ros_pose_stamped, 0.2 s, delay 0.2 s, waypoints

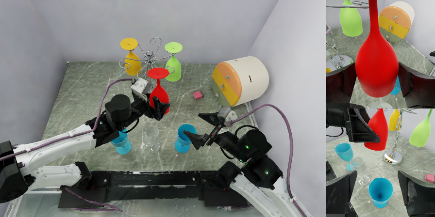R 154 -143 288, 66 75 -1, 75 -66 1, 86. L 260 -15 282, 72 -69 -9, -65 -71 25, 79. Camera -124 -4 854, 52 -4 -86, -1 -100 4
right_pose: {position: {x: 0.1544, y: -0.1427, z: 0.2884}, orientation: {x: -0.646, y: -0.298, z: -0.642, w: 0.287}}
right_gripper: {position: 0.0859}
left_pose: {position: {x: 0.2598, y: -0.0146, z: 0.2824}, orientation: {x: 0.714, y: -0.187, z: 0.589, w: 0.329}}
left_gripper: {position: 0.0790}

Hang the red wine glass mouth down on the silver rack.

right_pose: {position: {x: 0.1482, y: -0.1454, z: 0.2966}, orientation: {x: -0.643, y: -0.297, z: -0.643, w: 0.292}}
right_gripper: {position: 0.0869}
left_pose: {position: {x: 0.2606, y: -0.0184, z: 0.2874}, orientation: {x: 0.707, y: -0.207, z: 0.597, w: 0.319}}
left_gripper: {position: 0.0382}
